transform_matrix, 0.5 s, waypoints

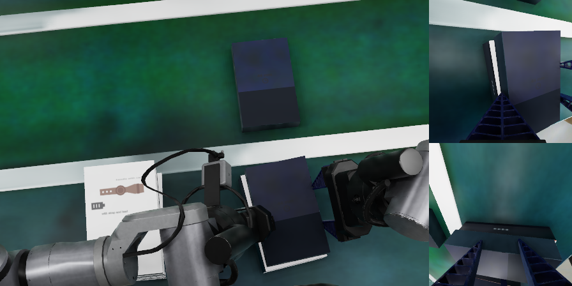R 296 -183 58, 14 25 -96, -98 -10 -17, 58. L 283 -65 58, 28 -38 -88, 0 -92 39, 0. Camera 139 16 1079, 27 -3 -96, -11 -99 0
right matrix: 0.141 -0.980 0.141 0.296 -0.963 -0.103 0.248 -0.183 -0.228 -0.171 -0.958 0.058; gripper: 0.058
left matrix: 0.961 -0.005 0.277 0.283 0.105 -0.919 -0.380 -0.065 0.257 0.394 -0.883 0.058; gripper: 0.000

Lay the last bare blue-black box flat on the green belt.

right matrix: 0.150 -0.979 0.140 0.294 -0.955 -0.107 0.276 -0.173 -0.255 -0.175 -0.951 0.072; gripper: 0.057
left matrix: 0.960 -0.010 0.278 0.282 0.106 -0.911 -0.398 -0.071 0.258 0.412 -0.874 0.073
